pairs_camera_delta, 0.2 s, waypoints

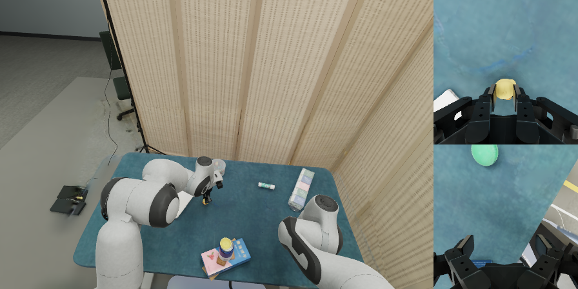R 335 411 918, -3 70 72, 37 67 -64, 85. L -61 301 1209, -2 70 72, 39 67 -63, 23. Camera 1126, 3 -70 -71

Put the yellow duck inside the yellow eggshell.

R: position x=+0 y=+0 z=+0 rotation rx=+0.1 ry=+0.0 rz=-0.1 grip=+1 | L: position x=+11 y=-20 z=-74 rotation rx=-0.3 ry=-0.4 rz=+0.6 grip=-23
